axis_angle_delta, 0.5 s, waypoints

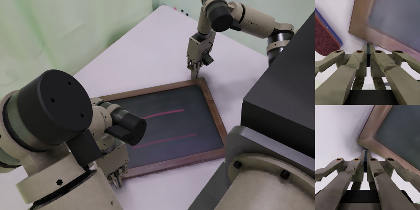R 388 -235 22, 2 6 -100, 10 99 6, 0. L 327 224 22, -11 6 -99, -24 -97 -3, 0. Camera 43 396 861, 36 -44 -82, -78 -63 0

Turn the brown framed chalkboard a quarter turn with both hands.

right position: -2.9 0.0 0.0; rotation: -0.39 0.66 0.65 4.8
left position: 3.1 0.4 0.0; rotation: 0.13 -0.84 0.53 3.6
